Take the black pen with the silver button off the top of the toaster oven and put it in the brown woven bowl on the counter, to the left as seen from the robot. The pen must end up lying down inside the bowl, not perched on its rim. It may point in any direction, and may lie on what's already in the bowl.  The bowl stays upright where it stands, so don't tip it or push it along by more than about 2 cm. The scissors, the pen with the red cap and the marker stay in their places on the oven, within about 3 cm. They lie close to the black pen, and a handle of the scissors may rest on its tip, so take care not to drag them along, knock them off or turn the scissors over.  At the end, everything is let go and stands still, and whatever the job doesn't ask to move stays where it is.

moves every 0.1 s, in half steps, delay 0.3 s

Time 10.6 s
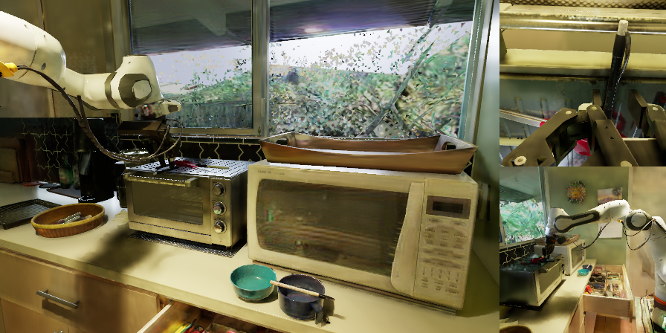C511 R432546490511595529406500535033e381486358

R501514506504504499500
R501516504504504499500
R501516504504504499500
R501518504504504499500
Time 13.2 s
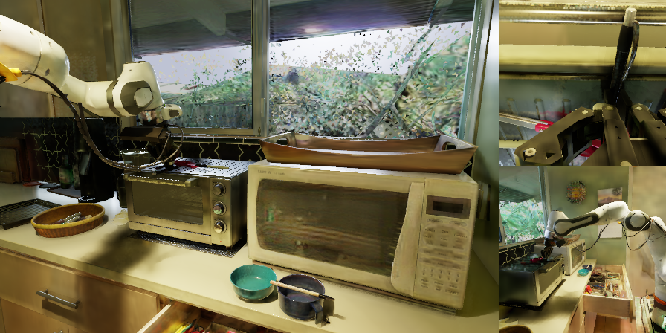C511 R432549492513594533407500537010e381486358

R458442442
R449412447
R430404465
R410410480500498502491
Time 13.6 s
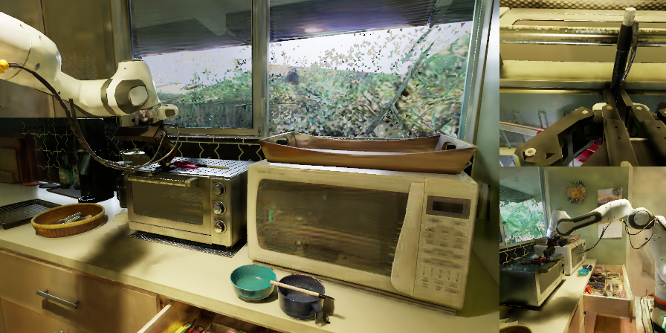C511 R430548486513594531407501537010e378483354

R397424492
R393450505500496502491
R397468514500494502491
R402478518500492500491
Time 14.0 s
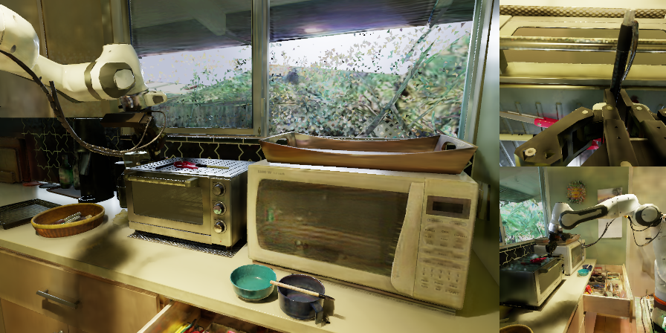C511 R420537483513594531407501537010e374479349

R427482514500494500491
R428482516500494500491
R424480518500492500491
R412480522500490500491
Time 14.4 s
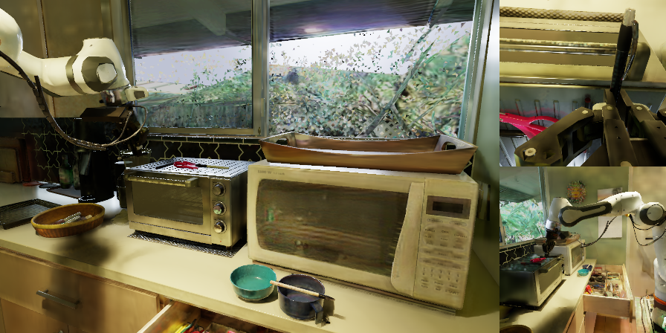C511 R406535486511594532406500533010e371479348

R426480520500492500491
R425486522500490500491
R423492526500488500491
R414498532500488500491
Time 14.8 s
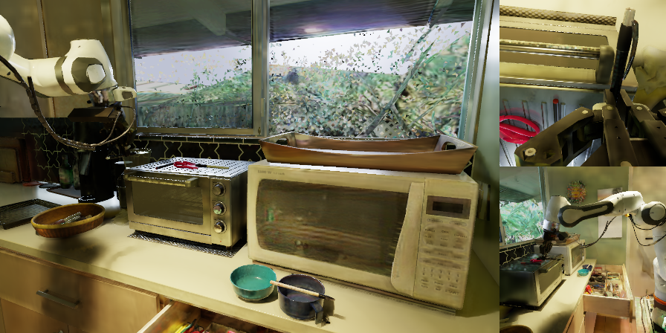C511 R394535489510594533404500529010e369479348

R430496529500490500491
R428500532500490502491
R427502536502488502491
R419506541502486502491
